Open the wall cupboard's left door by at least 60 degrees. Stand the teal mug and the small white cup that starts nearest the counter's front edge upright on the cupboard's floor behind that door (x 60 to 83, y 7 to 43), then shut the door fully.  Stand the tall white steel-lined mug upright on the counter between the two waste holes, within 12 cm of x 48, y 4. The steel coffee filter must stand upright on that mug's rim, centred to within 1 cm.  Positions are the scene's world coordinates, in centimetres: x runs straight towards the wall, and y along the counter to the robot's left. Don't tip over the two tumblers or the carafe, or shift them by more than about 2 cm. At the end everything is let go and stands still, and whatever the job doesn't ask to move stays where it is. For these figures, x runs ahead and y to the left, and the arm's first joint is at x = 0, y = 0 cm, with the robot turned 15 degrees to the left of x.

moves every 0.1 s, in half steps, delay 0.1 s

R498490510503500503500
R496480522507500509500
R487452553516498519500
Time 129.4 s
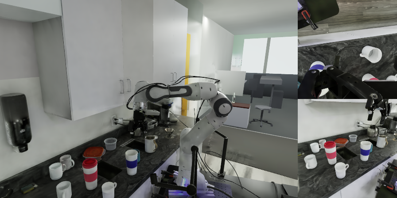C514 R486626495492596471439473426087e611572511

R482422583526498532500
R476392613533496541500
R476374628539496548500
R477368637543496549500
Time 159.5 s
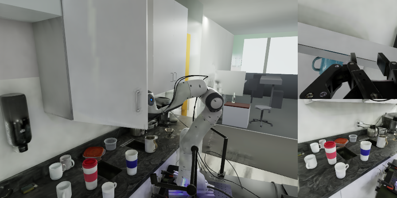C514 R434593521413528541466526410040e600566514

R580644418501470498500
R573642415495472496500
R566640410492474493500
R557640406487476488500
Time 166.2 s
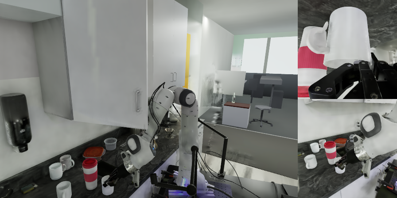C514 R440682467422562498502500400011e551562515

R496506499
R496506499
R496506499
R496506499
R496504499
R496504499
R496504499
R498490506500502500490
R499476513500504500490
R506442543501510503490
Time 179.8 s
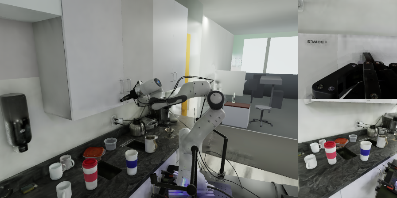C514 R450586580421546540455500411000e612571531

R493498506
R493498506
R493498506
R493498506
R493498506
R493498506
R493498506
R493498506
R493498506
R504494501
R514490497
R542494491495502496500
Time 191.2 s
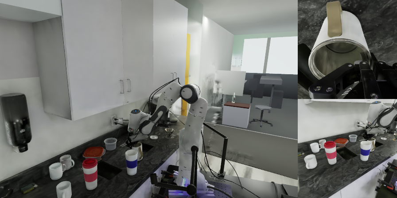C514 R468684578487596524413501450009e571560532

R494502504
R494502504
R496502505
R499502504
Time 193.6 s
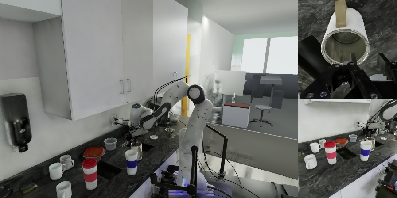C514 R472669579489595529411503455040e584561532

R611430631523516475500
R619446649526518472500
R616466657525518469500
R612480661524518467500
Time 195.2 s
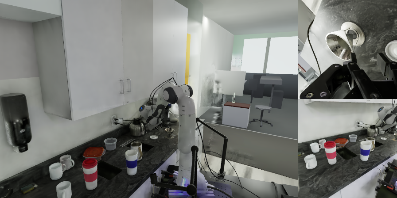C514 R535677666551571549419559499040e550566548

R545554609499506487500e426560582
R535550590497504492500e448554572
R520540562
R510532545
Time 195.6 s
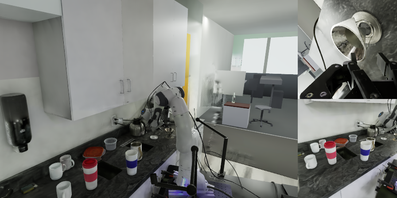C514 R543684679558566547423564503040e540572557

R498522527
R491514518
R487510512
R487508510495498502500
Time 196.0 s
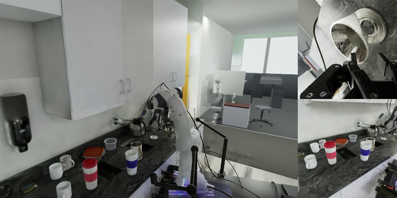C514 R544685681558566548424565503040e539574559

R487508510495498502500
R490510509495498502500
R492508510
R495506507
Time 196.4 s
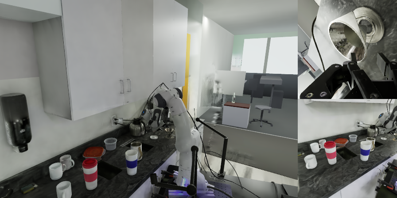C514 R543686682557567547423564502040e538575560

R498504506
hold
hold
hold
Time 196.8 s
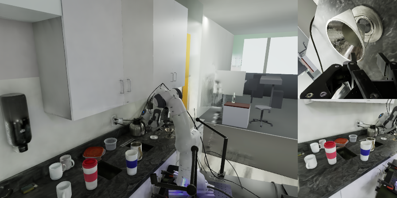C514 R543686683557567547423564501040e538575561

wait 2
R509504499494498500500
R517510500487498499500
R530528510487498501500
R540540523489498500500
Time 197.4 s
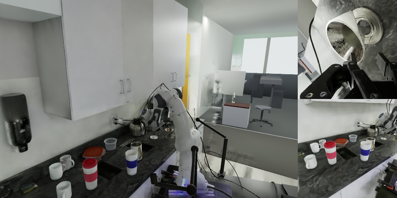C514 R544688682557570544423564498040e538576562

R541546527494498500500
R534544527
R522534522
R511522515
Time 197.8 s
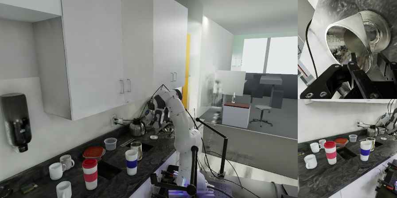C514 R551694686556571542423564495040e538578566

R503512510
R498504506
R499500504500500500460
R499500502500500500460
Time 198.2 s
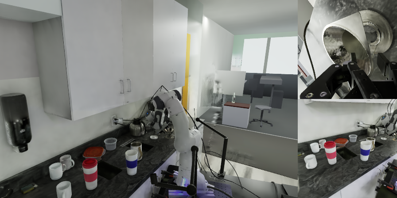C514 R551695687556571542423564495037e537580568

R499500502500500500463
R500500500500500500472
R500500500500500500482
R500500500500500500491
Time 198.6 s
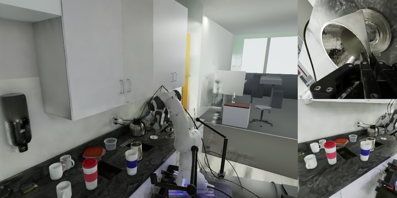C514 R551695687556571542423564495008e537580568

R500500500500500500491
R500500500500500500491
R500484500
R500468500
R501434498
R501404496
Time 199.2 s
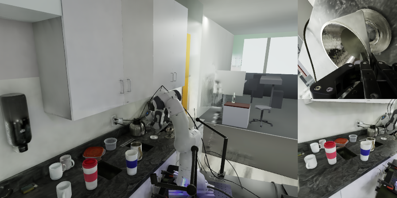C514 R550694688556571543423564495008e539579567

R496374468498494499491
R490356440498488499491
R466354396498482499491
R449362359498476499491
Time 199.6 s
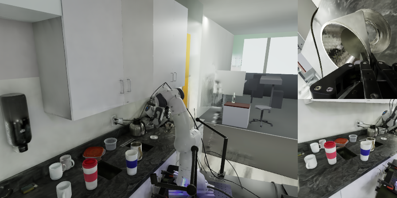C514 R547677688553571546423563491008e545572559

R432380331498474499491
R423398316498472499491
R418412312499474497491
R419422316499476497491
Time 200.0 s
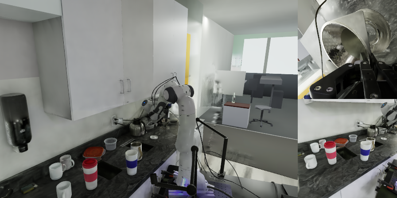C514 R533661667546572552425563480008e559563544

R418428323501478498491
R418434329503478497491
R418440333505480498491
R418446333504482500491
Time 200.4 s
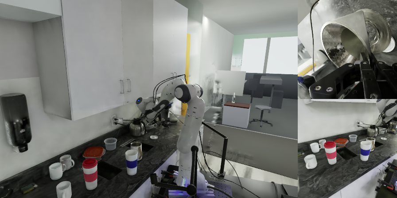C514 R516651644540571558429564470008e571560532

R417454335503484499491
R417460337502486501491
R415466341502488501491
R414472343503488499491
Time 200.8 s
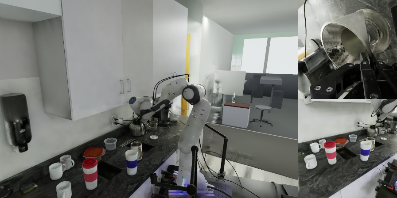C514 R499644621533572562433564462008e577560526

R411482346503490499491
R409490351503492499491
R409504362504494500491
R408518375504496500491
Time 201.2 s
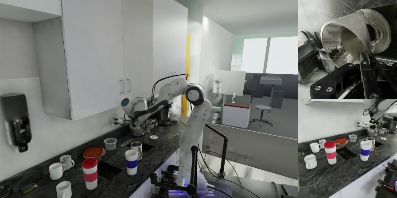C514 R483643597526572564436563455008e575559524

R420540399
R432556417503502497491
R454562447504506495491
R470562467503506497491
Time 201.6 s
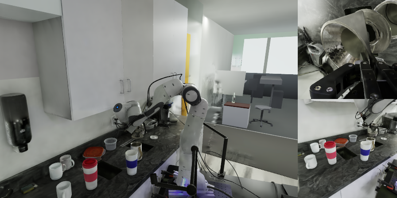C514 R471651582524572565439563452008e567559524

R484548485504508500491
R492534493504508501491
R497516497505506504492
R496504499505504504491
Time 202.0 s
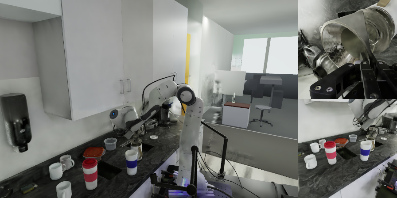C514 R469658580526572565439564454008e560560525

R498498499505504504491
R498496499505504504492
R498496499505504504492
R498496499505504504492
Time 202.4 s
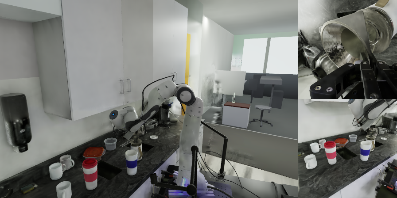C514 R469658580526572565439564454008e560560525

hold
hold
R503496503
R504496506
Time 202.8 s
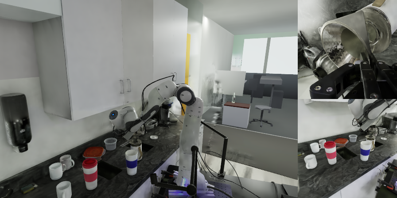C514 R468658579526572565437563455008e560560525

R504496506
R504496506
R505496504
R504498501
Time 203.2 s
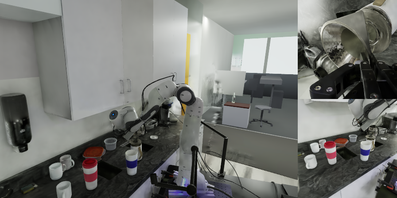C514 R469658580526571565437564456008e560560525

hold
hold
hold
hold
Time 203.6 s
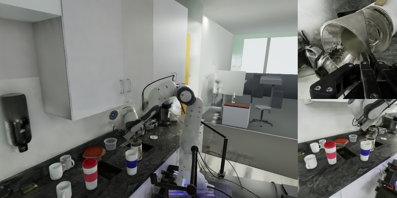C514 R469658580526571566437564456008e560560525

hold
R502506501
R504512501
R504522501
R506528502
R504530501
R504528501
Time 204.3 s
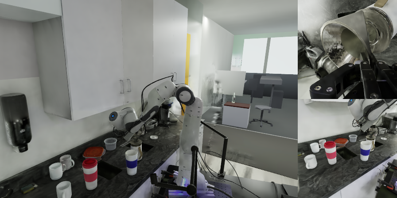C514 R470660580528570566438565457008e558560525

R500522500
R498518499
R496514500498496506492
R496512500496496505492
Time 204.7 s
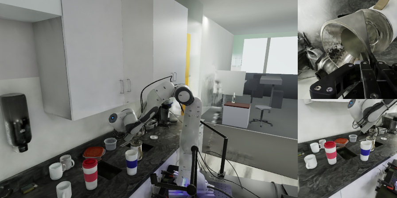C514 R470661580529569566438566458008e557560525

R496512499496496505492
R496512499496496505492
R496512499496496505492
R498508499
R502504501
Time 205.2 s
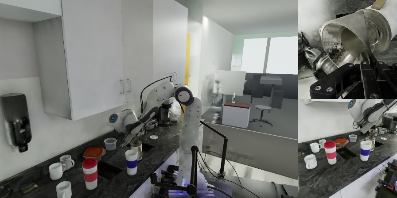C514 R469663580527570566438565456008e557560525

hold
hold
hold
hold
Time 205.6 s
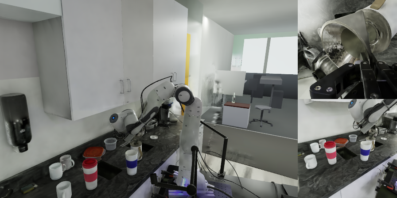C514 R469663580526571566437564456008e558560525

hold
hold
hold
hold
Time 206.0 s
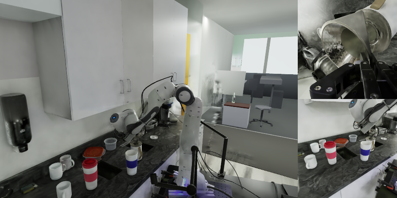C514 R470663580526571566437564456008e559560525

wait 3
R500500500501500498529
R501500498501500498529
R501500498501500498528
R496498499500500500519
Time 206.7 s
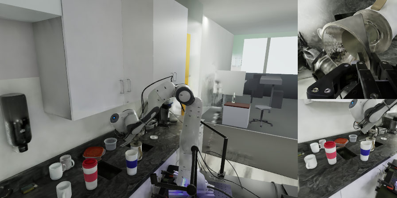C514 R470663580526571566437564456027e559560525

R491488490500500500509
R488478482
R483460467
R482444454
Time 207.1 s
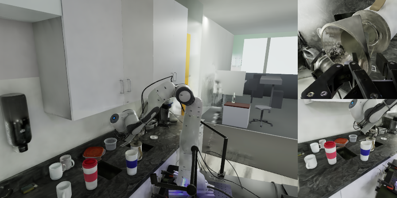C514 R469662579525571566437564455036e559560525

R484422433
R488410413
R495408405497504497500
R501412408495504496500
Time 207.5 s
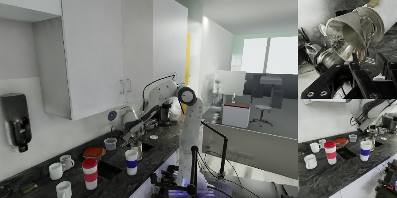C514 R466651570524570568437564456036e561560523

R508428421495504496518
R512442434493504495518
R514458450493504495531
R514470460493506495522
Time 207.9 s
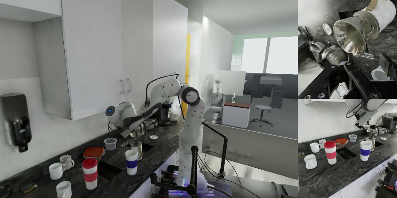C514 R466642561523569568437564457057e564560522

R512482470493506495513
R510490476493504495500
R509492478493504495500
R508494480493504495500
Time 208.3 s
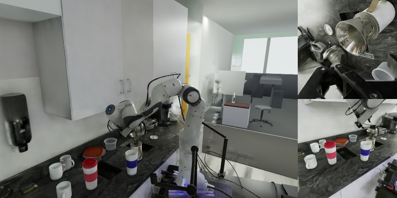C514 R466641560523569568436564457070e565559521

R508494480493504495500
R508494480493504495500
R505494483495504496500
R503494488
R500498496
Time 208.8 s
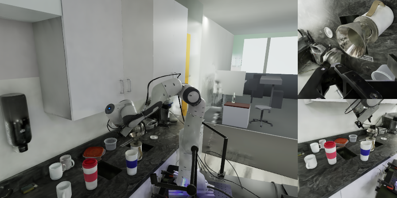C514 R467640558525570566437564456070e565559521

hold
R499504504
R499504504
R497504503
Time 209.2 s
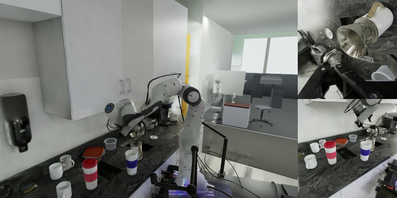C514 R468639558526571566437564456070e565559521

R497504501
R496502500
hold
hold
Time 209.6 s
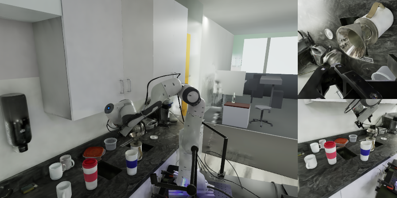C514 R467640558526571566437564456070e564560522

hold
hold
hold
hold
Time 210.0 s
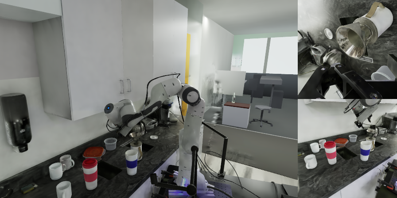C514 R467640558526571566437564456070e564560522

hold
hold
hold
hold
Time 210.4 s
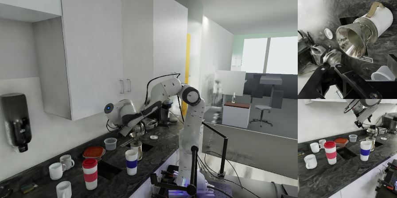C514 R467640558526571566437564456070e564560522

hold
hold
hold
hold
